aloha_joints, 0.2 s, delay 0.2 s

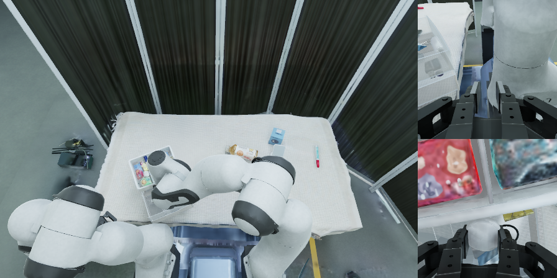R joints 43 8 16 -133 -3 140 1, 271 194 155, 0 0 -100, 26 -97 0, 29. L joints 12 -10 65 -154 -4 88 122, 77 380 189, -7 -89 -46, -100 8 0, 20. Camera -161 -24 1243, 56 3 -83, 3 -100 -2
[0.205, -0.180, 1.130, -2.681, -0.069, 1.530, 2.135, 0.24, 0.745, 0.137, 0.277, -2.320, -0.061, 2.450, 0.019, 0.35]

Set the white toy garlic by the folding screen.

[0.205, -0.180, 1.130, -2.681, -0.069, 1.530, 2.135, 0.24, 0.728, 0.027, 0.293, -2.272, -0.002, 2.296, -0.025, 0.00]
